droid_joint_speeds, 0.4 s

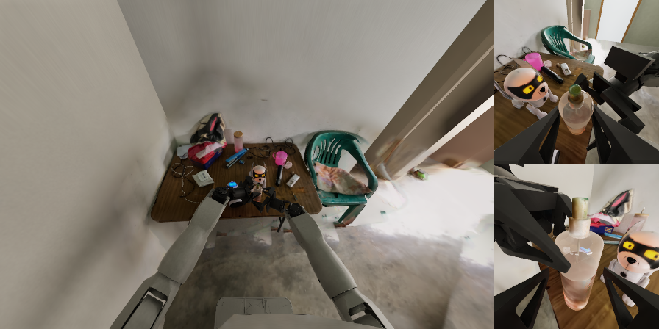R joints -4 -12 18 81 -7 2 42, 591 -4 155, 52 84 -15, 85 -53 -1, 89. L joints 10 20 -25 -89 6 18 45, 591 2 202, 38 -84 -39, -91 -42 0, 47. Torso joints -205. Base. Camera 158 58 865, 69 -1 -73, 0 -100 1

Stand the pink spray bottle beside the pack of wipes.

[0.00, 0.00, 0.00, 0.00, 0.01, 0.00, -0.01, 0.00, 0.00, 0.00, -0.01, 0.00, 0.00, 0.00, 0.00, 0.63, 0.000, 0.000, 0.000, 0.000]
